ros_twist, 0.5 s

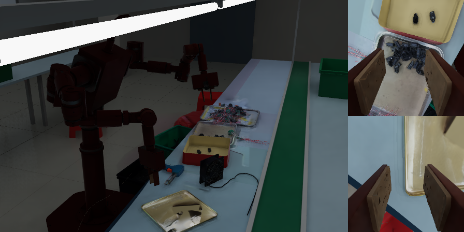R 498 -469 90, 15 -11 -98, 80 -57 19, 27. L 550 176 265, 23 -23 -94, -91 -38 -14, 33. Camera 1024 -1678 861, -32 88 -34, 94 34 0

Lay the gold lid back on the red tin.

right_twist: {linear: {x: 0.018, y: -0.010, z: -0.156}, angular: {x: 0.00, y: -0.01, z: 0.00}}
right_gripper: {position: 0.027}
left_twist: {linear: {x: 0.000, y: 0.000, z: 0.000}, angular: {x: 0.00, y: 0.00, z: 0.00}}
left_gripper: {position: 0.033}
